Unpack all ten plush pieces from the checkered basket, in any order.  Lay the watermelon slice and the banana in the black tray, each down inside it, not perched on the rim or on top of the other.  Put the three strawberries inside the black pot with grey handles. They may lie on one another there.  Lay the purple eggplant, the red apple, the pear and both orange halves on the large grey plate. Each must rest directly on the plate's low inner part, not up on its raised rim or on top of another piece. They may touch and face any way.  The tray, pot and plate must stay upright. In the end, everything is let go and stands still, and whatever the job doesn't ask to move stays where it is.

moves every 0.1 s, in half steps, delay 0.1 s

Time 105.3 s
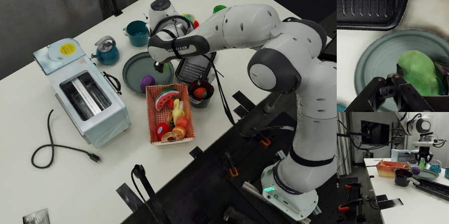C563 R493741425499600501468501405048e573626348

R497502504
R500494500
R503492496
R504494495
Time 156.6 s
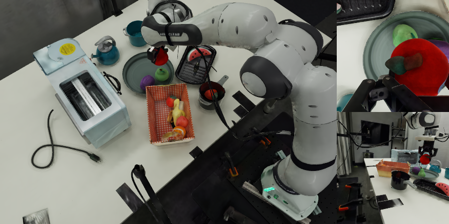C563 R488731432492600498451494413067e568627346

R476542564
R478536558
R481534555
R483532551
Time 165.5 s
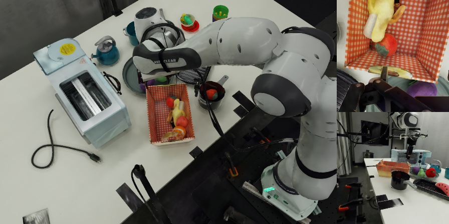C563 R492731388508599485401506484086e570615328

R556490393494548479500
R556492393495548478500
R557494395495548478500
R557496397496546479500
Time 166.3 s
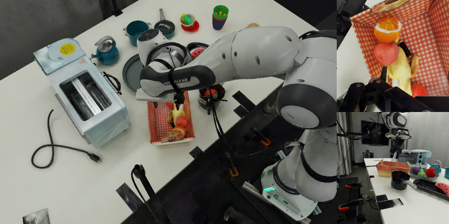C563 R501732365516596478405521523086e577609320

R537498436498512492500
R530498449499508494500
R527498455
R521500462
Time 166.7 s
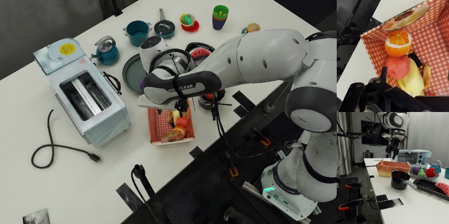C563 R505733358518595476407525528086e580608318

R519502466
R517502467
R515502468
R513500469
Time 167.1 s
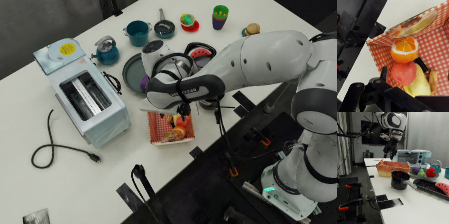C563 R507734355519595476408525529086e581607317

R511500470
R512500471
R509498478
R506498481
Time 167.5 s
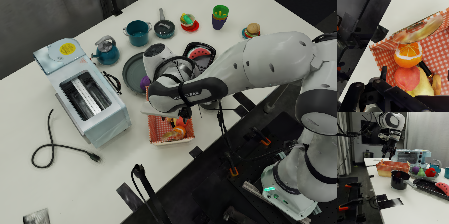C563 R508734352519595476408525529086e582606316

R503496485
R504496487
R503496487
R503496487
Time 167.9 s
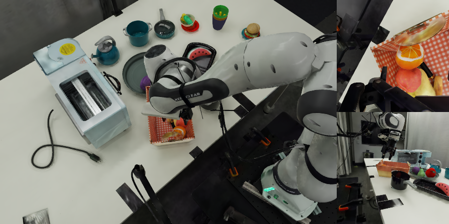C563 R508734352519595476408525529086e583606315

R504496489
R504496494
R504498498
R504500503
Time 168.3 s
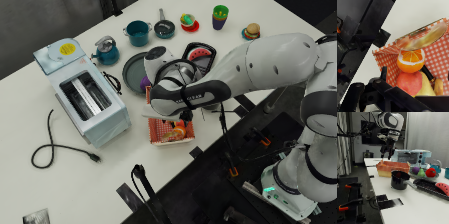C563 R508734350518595476407525528086e584606315

R503500505
R501502506
R500502504
hold
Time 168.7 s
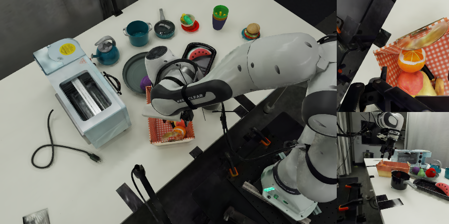C563 R508733350518595476408525529086e584605315

hold
hold
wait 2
R503528496499498498485
R507550492501498497485
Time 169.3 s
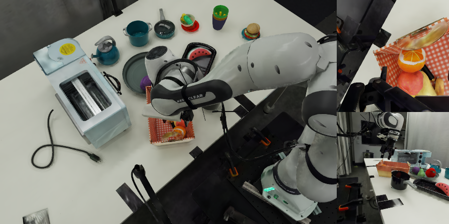C563 R508734350518595476407525529084e584606315

R510566488500496496487
R507556492
R505552493
R504544494
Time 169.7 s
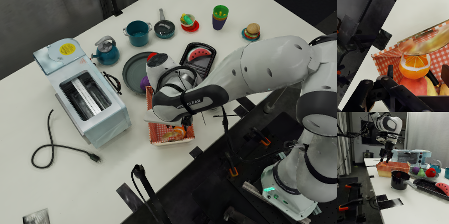C563 R510742348520595477408526528071e581607316

R504540494
R504536494
R502532495
R501528493
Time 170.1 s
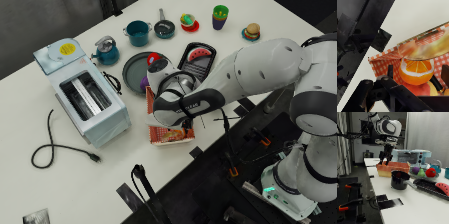C563 R511746348520595478408526528071e579608316

R501526493
R501526493
R501526493
R499520494
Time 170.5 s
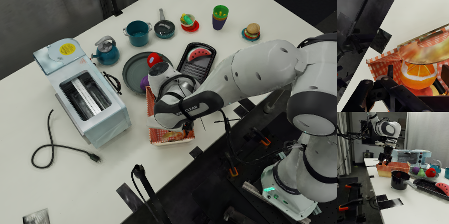C563 R512748347521595478408527528071e578608317

R497516495
R495510496
R495508496
R495508496
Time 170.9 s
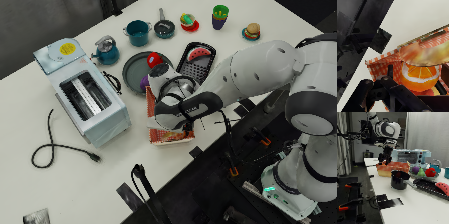C563 R512749347521595478408527528071e577608317

R495508496
R495508496
R496506497
R496504500
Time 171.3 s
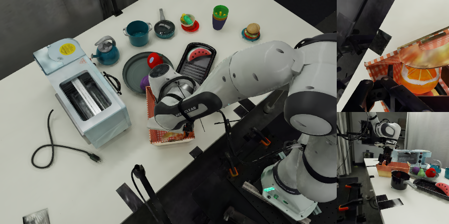C563 R512750347520595477408526527071e577609317

R496500500
R496498500
R496498502
R496498502
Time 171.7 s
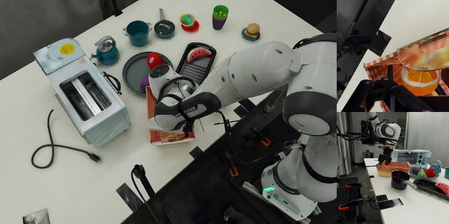C563 R511750346520595477407526527071e577609317

R497498504
hold
hold
hold
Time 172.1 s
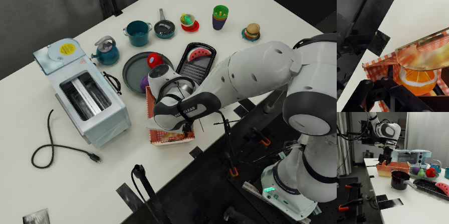C563 R511750347520595477407526527071e576609317

hold
hold
hold
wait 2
R502498499500500500460
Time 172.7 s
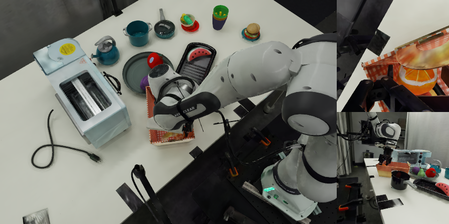C563 R511750347520595477407526527071e576609317

R502498499500500500460
R502498499500500500460
R502498499500500500460
R502498499500500500460
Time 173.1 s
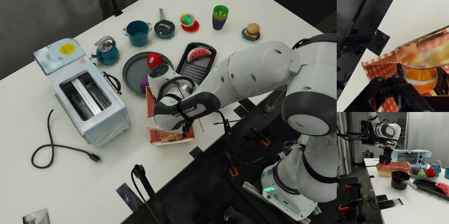C563 R511750347520595477407526527045e576609317

R502498499500500500460
R502498499500500500460
R502498499500500500460
hold
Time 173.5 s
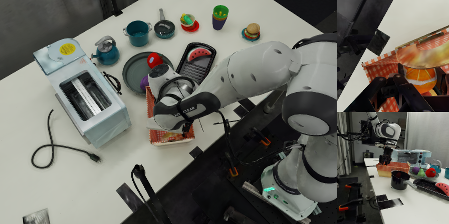C563 R511750347520595477407526527045e576609317

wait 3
R487476505
R473452509
R460432518
R452420524
R452418533
R453422540502498499490
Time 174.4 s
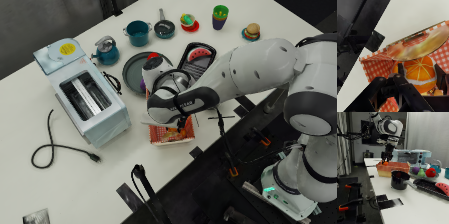C563 R504741349519595476407525526045e577609317

R455434552504490503490
R457446565505480506490
R462464580508468512490
R468480591507458514490
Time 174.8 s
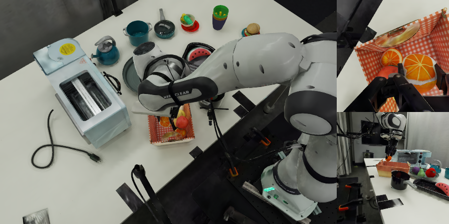C563 R496730357515597479403519518045e577609318

R468492597509452513490
R464502601510450515490
R455506601513450516490
R448508601514448518490
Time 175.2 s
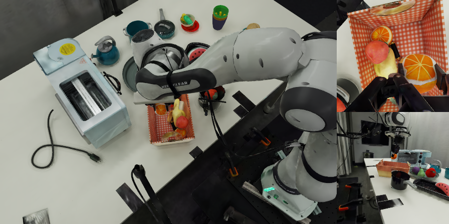C563 R492727369511598484401510495045e576610320

R445508600515448517490
R443508601517448516490
R443508599516448514490
R440508598518448513490
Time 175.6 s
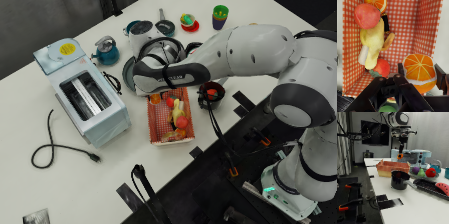C563 R486727379505599491403503474045e573612323

R438510599517452512490
R437510597514458511490
R437516597513470507490
R436520600509478504490
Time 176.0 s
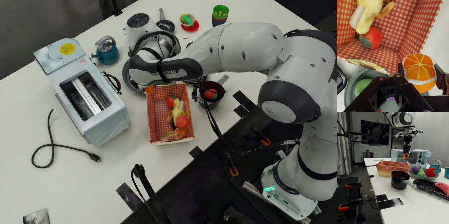C563 R479726391501600497411499455045e568616327

R436530600508486503490
R439538601504492500490
R443546596504494498490
R447552594
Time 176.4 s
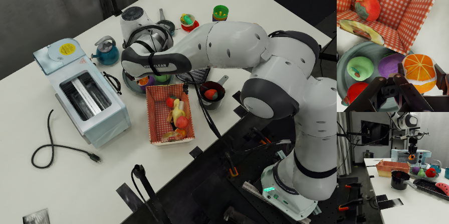C563 R471730404500600500413500451044e561625333

R451554585
R458552575
R464548566
R473534548
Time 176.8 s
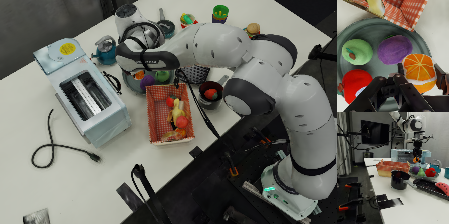C563 R467737414501600501413501450045e555633339

R477528539
R481524532
R481522530
R485522528
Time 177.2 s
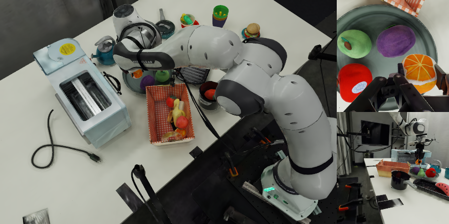C563 R465739417501600501413502450045e553638341

R487524527
R487524527
R488524524
R488522524
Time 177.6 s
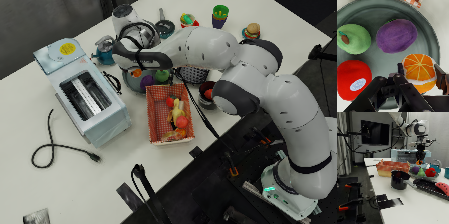C563 R464741419501600502413502450045e552641343

R489518519
R492512515
R493510513
R494506510
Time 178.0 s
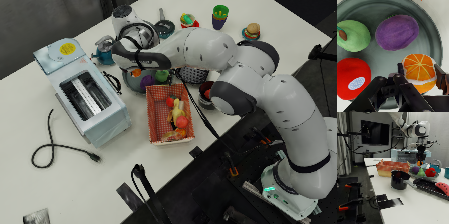C563 R464743420501600502414502450044e551644344

R496506509
R496508509
R498508510
R497506508
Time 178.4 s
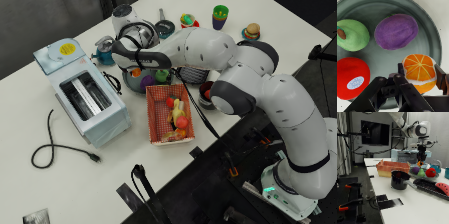C563 R463743421500600500414501450044e551644345

R497504504
hold
hold
hold
